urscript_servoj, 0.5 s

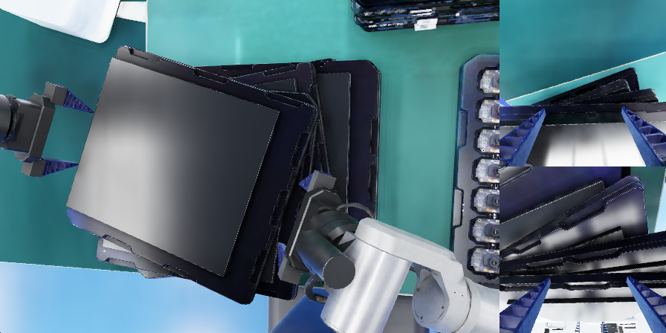R joints -25 -39 32 -141 -49 90 87, 249 -24 147, 15 43 -89, -94 33 1, 103. L joints -44 62 -13 -61 78 103 21, 384 395 148, -8 -26 -96, 95 -32 1, 103. Camera 309 -203 924, 2 31 -95, 1 -95 -31
servoj([-0.4328, -0.6738, 0.5536, -2.4613, -0.8597, 1.5641, 1.5264]) # right
rq_move(0) # right
servoj([-0.7741, 1.0799, -0.2316, -1.0623, 1.3669, 1.8018, 0.3595]) # left
rq_move(0) # left

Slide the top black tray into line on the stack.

servoj([-0.4824, -0.6287, 0.6134, -2.4013, -0.8181, 1.5547, 1.5413]) # right
servoj([-0.7254, 1.1429, -0.3335, -1.1854, 1.4787, 1.7183, 0.2763]) # left
